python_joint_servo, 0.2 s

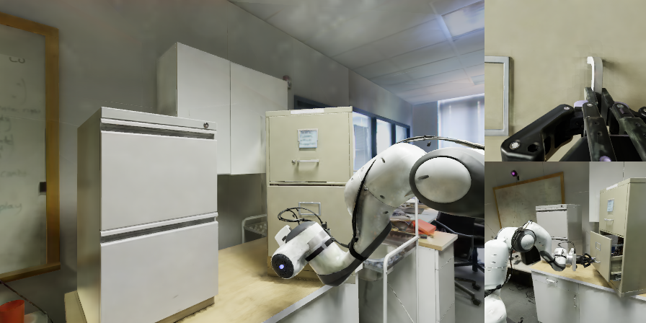R joints -15 17 11 -115 -111 113 42, 682 -254 220, 44 -90 -7, -5 5 -100, 11. Camera 55 511 525, 82 -57 1, -57 -82 -1
arm.servo_j([-0.261, 0.296, 0.193, -2.011, -1.934, 1.967, 0.733])
arm.gripper.move(0.011)

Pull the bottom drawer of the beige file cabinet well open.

arm.servo_j([-0.202, 0.147, 0.245, -2.211, -1.848, 1.894, 0.770])
arm.gripper.move(0.000)
